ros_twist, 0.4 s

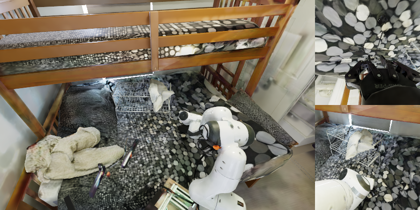R 351 -540 181, -4 -60 -80, 100 1 -5, 42. Camera 73 351 1192, 45 -60 -66, -81 -59 -2

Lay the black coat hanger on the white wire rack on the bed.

twist: {linear: {x: 0.054, y: 0.006, z: -0.038}, angular: {x: -0.08, y: -0.07, z: 0.03}}
gripper: {position: 0.035}
